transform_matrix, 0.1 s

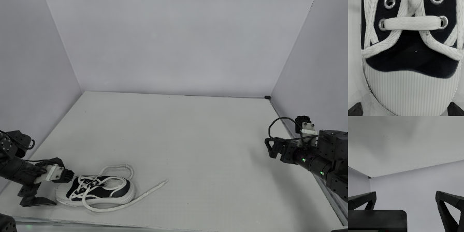R 307 -361 134, 88 12 -46, -2 98 21, 93. L 186 385 28, 10 -40 -91, -99 -3 -10, 92. Camera -89 3 594, 75 1 -66, 2 -100 1
right matrix: -0.480 -0.023 0.877 0.307 0.172 0.978 0.120 -0.361 -0.860 0.209 -0.465 0.134; gripper: 0.093
left matrix: -0.016 -0.994 0.104 0.186 -0.917 -0.026 -0.398 0.385 0.399 -0.101 -0.911 0.028; gripper: 0.092

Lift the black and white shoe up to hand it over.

right matrix: -0.479 -0.024 0.878 0.307 0.172 0.978 0.120 -0.361 -0.861 0.209 -0.464 0.135
left matrix: -0.006 -0.997 0.079 0.180 -0.921 -0.026 -0.389 0.387 0.389 -0.075 -0.918 0.027; gripper: 0.093
